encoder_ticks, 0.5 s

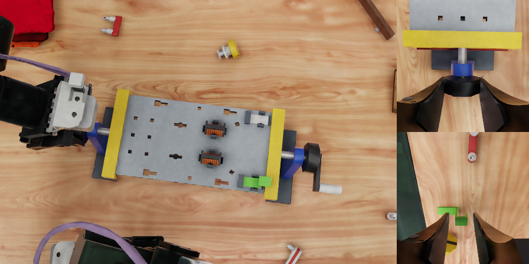R joints 73 112 75 -30 -7 -15, 109 97 40, 0 42 -91, 100 0 0, 33. L joints -5 102 77 -66 45 93, 315 184 109, -8 -70 -71, -99 12 -1, 44. Camera 148 -1 755, 24 0 -97, 0 -100 0
2882,3324,2904,1702,1971,1877,33,1992,3214,2922,1303,2559,3110,44

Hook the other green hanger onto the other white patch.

2880,3333,2893,1703,1966,1882,33,1992,3214,2922,1303,2559,3110,0
